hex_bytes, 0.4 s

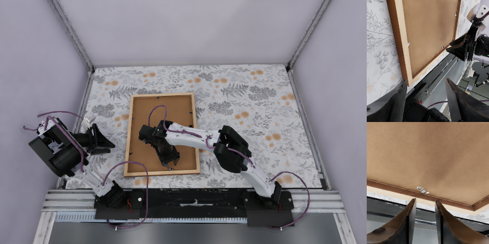R -73 915 305, 0 100 0, 90 1 44, 27. L -329 852 359, 79 55 29, 57 -82 2, 54. Camera 959, -2 87 49, 100 2 0

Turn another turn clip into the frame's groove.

7FD80B8E77FA804809B4A8008008008008008005D5
